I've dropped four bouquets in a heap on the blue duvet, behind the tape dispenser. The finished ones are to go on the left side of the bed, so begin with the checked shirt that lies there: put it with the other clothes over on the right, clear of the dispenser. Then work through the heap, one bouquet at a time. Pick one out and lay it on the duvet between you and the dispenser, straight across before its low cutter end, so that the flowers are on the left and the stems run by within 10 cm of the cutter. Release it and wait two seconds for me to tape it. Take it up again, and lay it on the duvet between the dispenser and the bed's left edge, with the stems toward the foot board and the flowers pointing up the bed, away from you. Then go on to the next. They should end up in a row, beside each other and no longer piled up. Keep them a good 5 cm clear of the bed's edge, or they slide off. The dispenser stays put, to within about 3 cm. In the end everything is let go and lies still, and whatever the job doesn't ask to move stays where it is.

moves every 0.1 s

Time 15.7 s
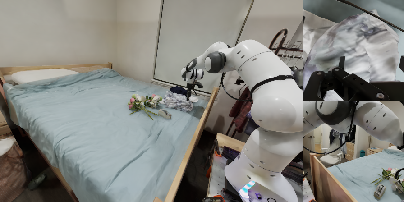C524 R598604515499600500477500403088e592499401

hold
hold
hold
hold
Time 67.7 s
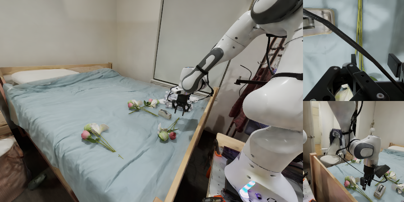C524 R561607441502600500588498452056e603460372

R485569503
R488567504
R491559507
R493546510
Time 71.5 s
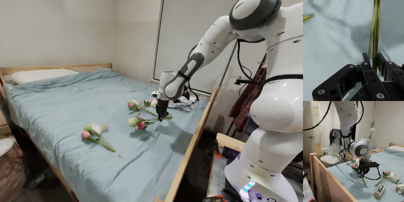C524 R522614426499600500546500411019e584465374

R438488462497543496490
R435488464497543497490
R433490464497542497490
R432493464496542497490
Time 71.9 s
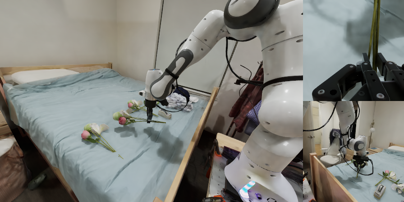C524 R500611414499600499504499400019e572466369

R431495464496542497490
R430496465496542498490
R434507467496539498490
R439518469496537498490
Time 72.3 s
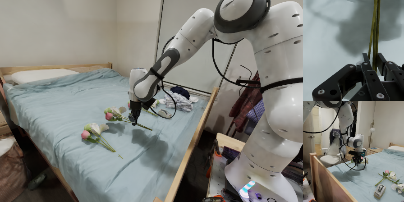C524 R478611403498600498463498407019e561471366

R459533479496526498490
R478543489496516498490
R492540497497508498490
R497532502497505499490
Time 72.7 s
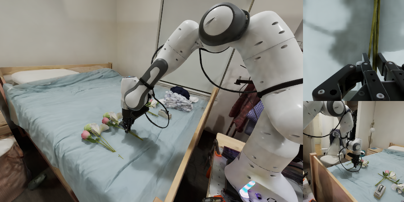C524 R471623399500600497449497414019e552479366

R498521502498503500490
R497514500
R497505498
R497500497
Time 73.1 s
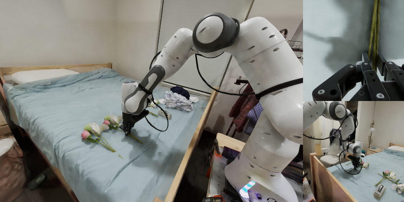C524 R471629400499600496447496415019e549484368

R498498496499500500524
R499498496498500500524
R499498496498501500524
R499497496498501500516
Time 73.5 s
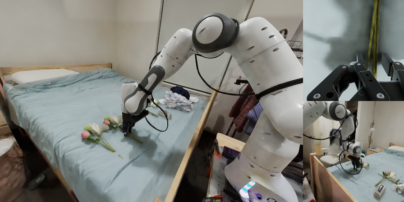C524 R470629400499600496447496415040e549484368

R499497496498501500506
R500497497
R500497497
R501497498
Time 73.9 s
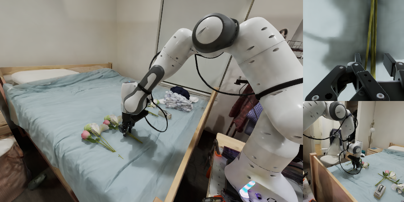C524 R470629400499600495446495416043e549484368

R501497498
R502497498
R502498498
R502498499
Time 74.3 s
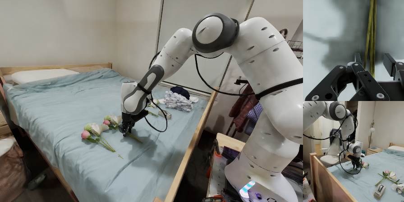C524 R470629399499600495446495416043e549484368

R502498499
R501498500
R501498500
R501498500
R501498500
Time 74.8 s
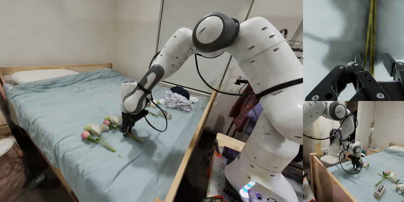C524 R470628399499600495447495416043e549484368

hold
hold
hold
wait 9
R500482501
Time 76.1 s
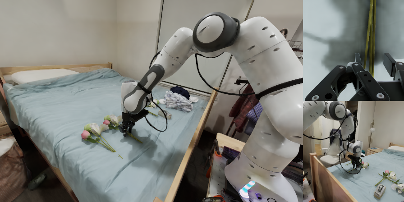C524 R470628399500600494446495416043e549484368

R500464501
R508446517
R516435532501500499500
R528448555502501499506
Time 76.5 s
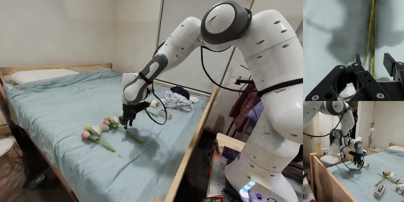C524 R471614405499600495447495416044e555477367

R536467571502501499506
R540487580501501499509
R539500585501502499500
R534504587501502500508
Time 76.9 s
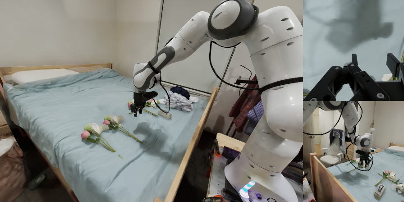C524 R485605429500600497445497416053e563473371

R528504588
R524505588502501500508
R523506590
R520507585502501499506
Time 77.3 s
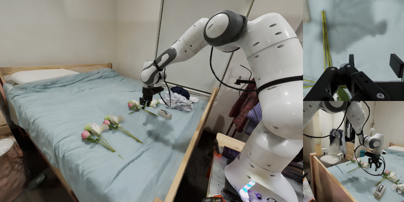C524 R495604451499600498444498417062e566477378

R517508580
R511509565
R505510552
R498510534
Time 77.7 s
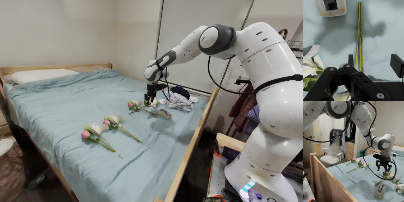C524 R504603471500600499443499418064e568485386

R493510521
R491509512
R492508509
R492507507
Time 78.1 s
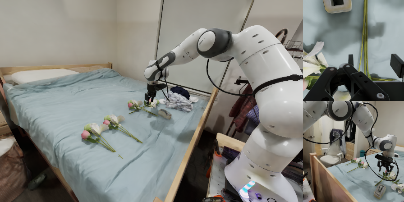C524 R503604474499600499443499418064e568487387

R493507507
R493507506
R496505506
R498502505
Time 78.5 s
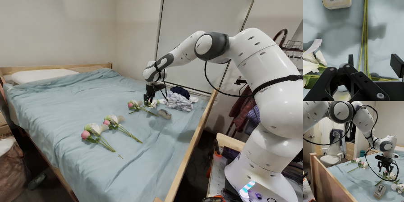C524 R502606475500600499444499417064e566490388

R500500503
R502498501
R502498500
R502498499
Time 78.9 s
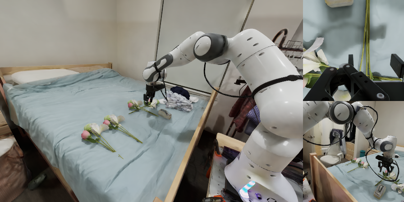C524 R501606476500600500444500417064e566491388

R501499498
R501499498
R501499498
R501499498
R501499498
R501499498
R501499498
R501499498
R501499498
R501499498
R501499498
R501499498
R501499498
hold
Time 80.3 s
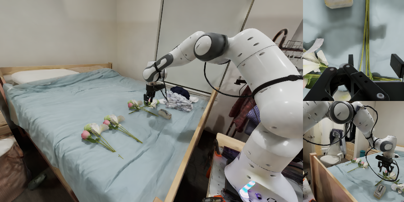C524 R502606476500600499444500417064e566490388

hold
hold
hold
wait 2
R499517502
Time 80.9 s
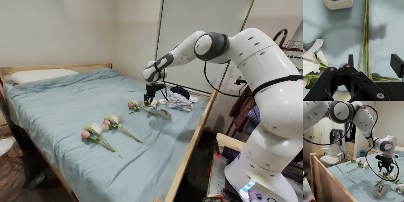C524 R502606475501600499444500417064e566490388

R498533503
R498550504
R496563506
R497559507
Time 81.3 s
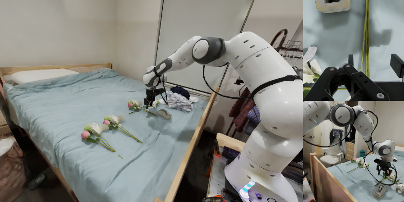C524 R503617473501600498444499417064e565495389

R496549509
R495535511
R494525511503500501500
R494516511503500501500
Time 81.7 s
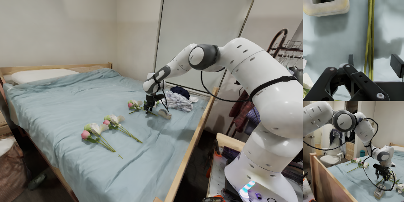C524 R504627472500600497443498418064e564500391

R494510511503500501500
R494507511503500500460
R494506511503500500460
R495507510502500500460
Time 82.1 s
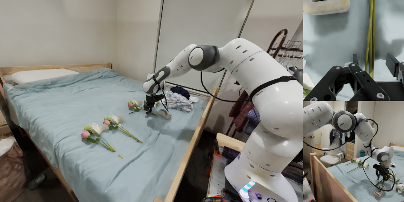C524 R503628473500600498443498418046e564501392

R495507509502500500460
R495507508502500500460
R496506506502500500470
R497504504501500500480
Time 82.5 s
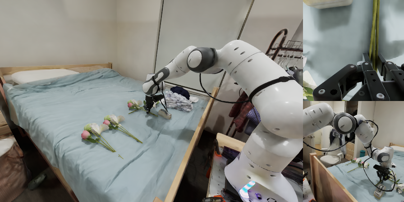C524 R502629475500600500444500417017e563503392

R499503501500500500483
R501502500500500500483
R502502499499500500483
R502501499
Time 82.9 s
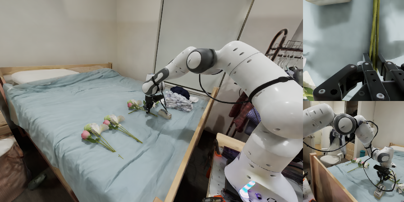C524 R502629476500600500444500417017e562504392

R502501498
R502500498
R502500498
R502500498
R502500498
R502500498
R502500499
R502500499
R502500498
R501500498
R501499498
R500499498
R500499498
R500499498
R500499498
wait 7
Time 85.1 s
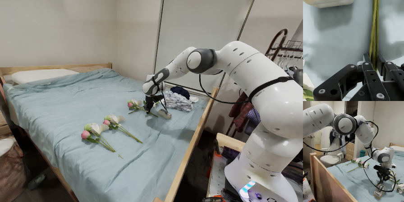C524 R502630475500600499444499417017e563504392

hold
R500485500
R500471500
R500452500
R500437501
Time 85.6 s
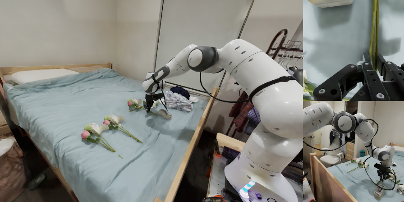C524 R502624475500600499444499417017e563501391

R501431500
R502432499
R502445498
R503458498
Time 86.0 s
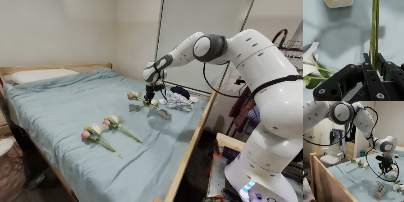C524 R502605476500600499444499417017e565491388

R502476498
R502488499
R501495500
R500497501
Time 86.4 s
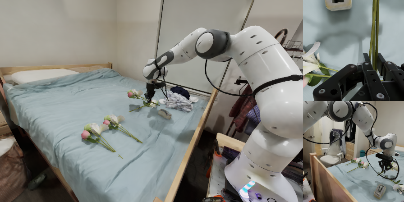C524 R502602475501600498444499417017e566488387

R499496503
R499495504
R499495504
R499495504
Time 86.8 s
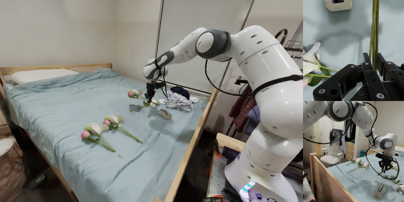C524 R502601475500600498444499417017e566488386

R499497503
R499499502
hold
R500502500
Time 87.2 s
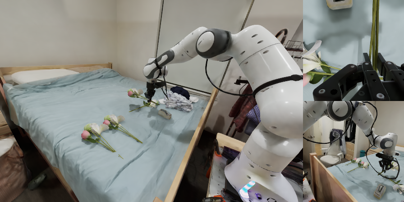C524 R502600475500600499444499417017e566487386

hold
hold
hold
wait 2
R512500494501491500490
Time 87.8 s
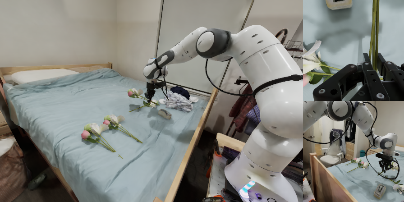C524 R502601475500600499444499417017e566487386

R524501488502481500490
R543502478502468499490
R557501471502458499490
R566499465502452499490
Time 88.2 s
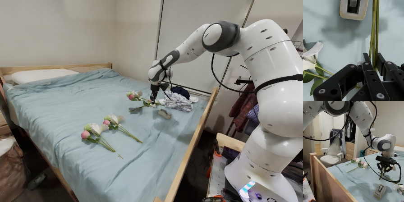C524 R510603472499600501467500406017e571481385

R569497461503449500490
R570496459503448500490
R568496457503448500490
R567497458503447501490
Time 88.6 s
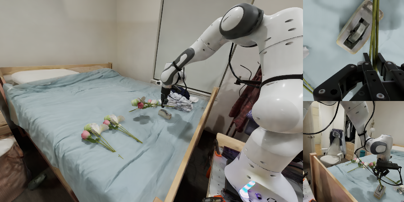C524 R533604461496600501524502403017e585469380

R566497459503447501490
R565500462503447502490
R564502464503448502490
R553520470503455502490
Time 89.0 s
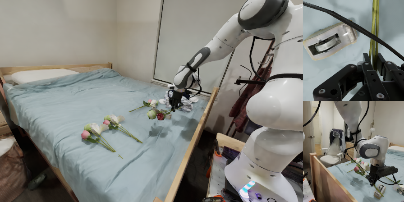C524 R554606450493600500569505428017e596462375

R543537476502462501490
R524549485502475501490
R508555494501484501490
R498549502501491501490
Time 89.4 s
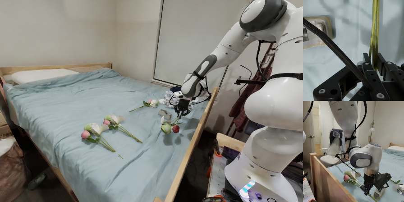C524 R563617443493600500585506447017e601464378

R495541508501495501490
R494532511501497500490
R495526514
R496518515
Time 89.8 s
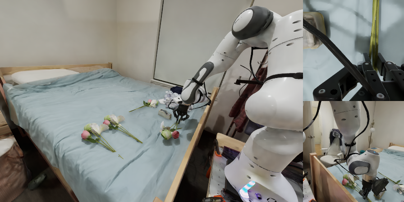C524 R563626441492600499586507449017e600469383

R496513515
R497509514501499500531
R497507513501499500531
R498507513501499500531
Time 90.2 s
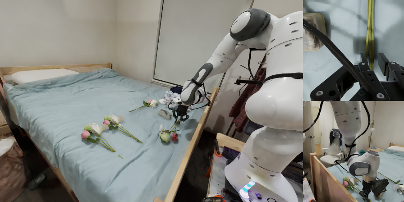C524 R563627442492600499586507449030e600470385

R498507512501499500522
R498507510501499500512
R498506507
R499504504
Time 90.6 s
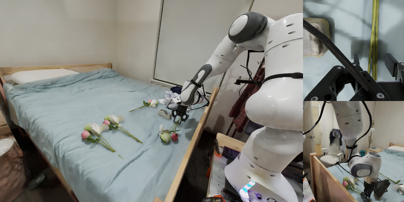C524 R562629445492600500587507451048e600472386

R499501501
hold
R500498499
R500497499
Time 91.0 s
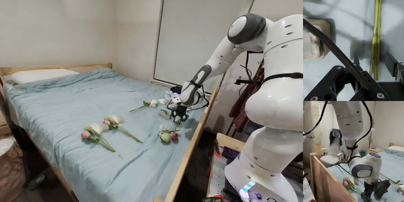C524 R562629445491600500586507450048e600473387

R500497499
R500498499
R500498499
R501498499
R501498499
R501498499
R501498499
R501498499
R501498498
R501499498
R501499497
R501500497
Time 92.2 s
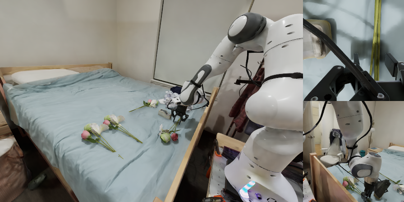C524 R562629445492600500586508450048e600472387

R501500498
hold
hold
R500482500
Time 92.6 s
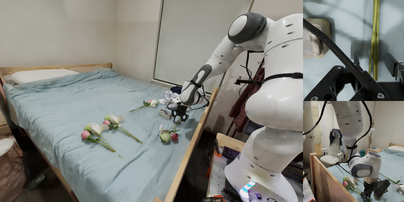C524 R562628445492600500586507450048e600471386

R500464500
R498445495499500497507
R497432488498500494507
R496436484498501493511
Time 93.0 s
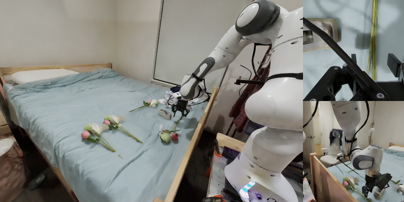C524 R561615446495600501587505451056e600465378

R496445481498501493505
R497466484498501496500
R498484487498501498500
R499496491
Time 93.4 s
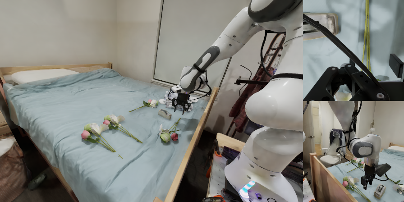C524 R561604443501600502587501451060e598457368

R499502494497501501500
R498503496497501501500
R498502498
R498502499
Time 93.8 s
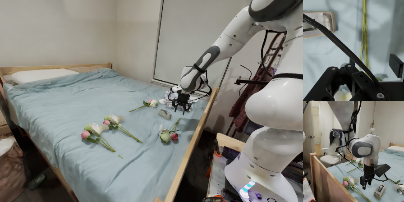C524 R561604441501600501586500450060e598457367

R497501500
R497501502
R498501503
R499501503
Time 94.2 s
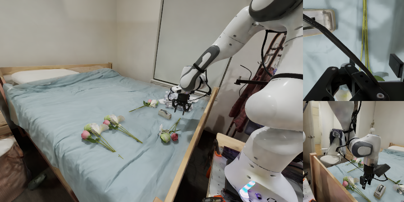C524 R561604441500600500586500449060e598457367

R500501503
R500502502
R499502501
hold
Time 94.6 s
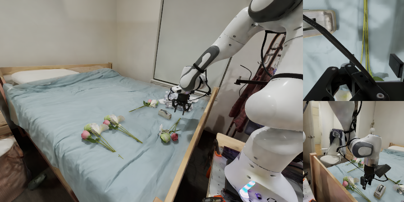C524 R561604441500600500587500450060e598457368

hold
hold
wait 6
R500517499500499500500
R500534498500498500500
